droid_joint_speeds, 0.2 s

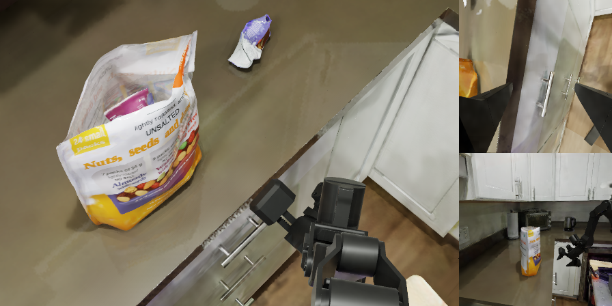R joints -45 120 43 22 -22 36, 327 -231 -11, 65 -10 -76, -74 -32 -59, 86. Camera 60 66 988, 37 -26 -89, -57 -82 0

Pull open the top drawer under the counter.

[0.05, 0.69, -0.14, 0.64, -0.04, 0.19, 0.00]
